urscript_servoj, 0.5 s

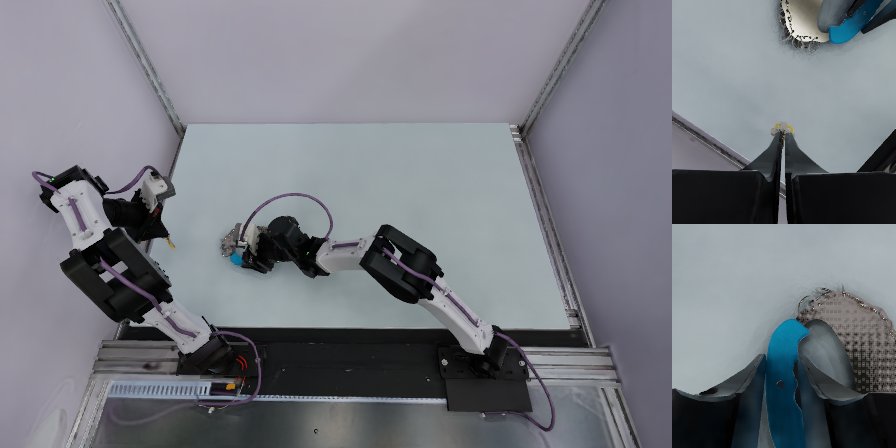R joints 61 141 93 26 -22 -13, 255 281 33, 8 93 -35, 100 -6 7, 26. L joints 42 97 86 -83 37 95, 268 448 165, 37 -49 -79, -79 -62 2, 2. Camera -171 14 939, 51 2 -86, 2 -100 -2
servoj([1.0605, 2.4533, 1.6194, 0.4582, -0.3879, -0.2188]) # right
rq_move(175) # right
servoj([0.7359, 1.6957, 1.5037, -1.4425, 0.6406, 1.6578]) # left
rq_move(250) # left

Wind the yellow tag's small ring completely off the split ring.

servoj([1.0927, 2.4699, 1.5861, 0.4729, -0.3562, -0.1913]) # right
rq_move(255) # right
rq_move(255) # left
